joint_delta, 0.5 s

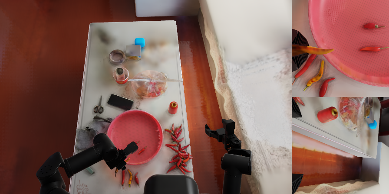R joints 7 -8 -16 -116 10 46 40, 480 -328 213, 79 23 -57, 27 -96 -1, 94. L joints -48 52 -78 -112 84 76 30, 278 208 98, 2 -1 -100, -80 -60 -1, 10. Camera 68 58 1440, 43 -1 -90, -3 -100 -1

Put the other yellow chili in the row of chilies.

L645651539454733218712490
